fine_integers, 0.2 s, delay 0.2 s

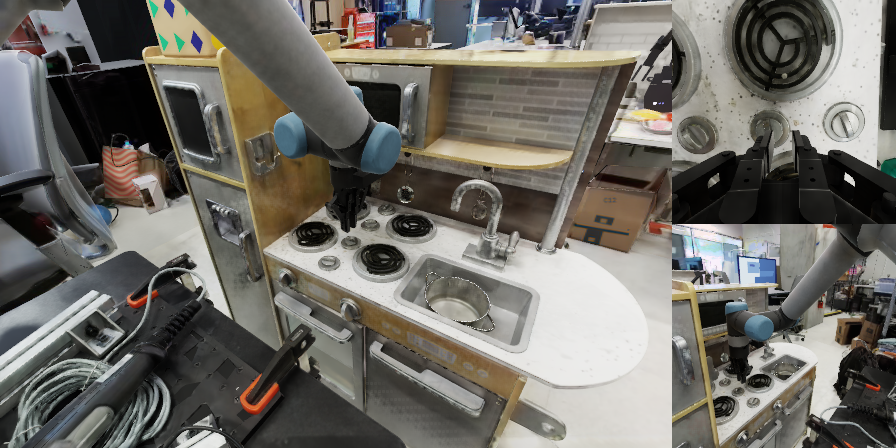R 714 80 144, 0 0 -100, -100 3 0, 18. Camera 195 -331 571, 63 55 -54, 63 -78 -5
71423,8002,14369,21880,-22489,21,1812

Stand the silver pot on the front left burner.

71940,5173,14200,23760,-20499,30,1831
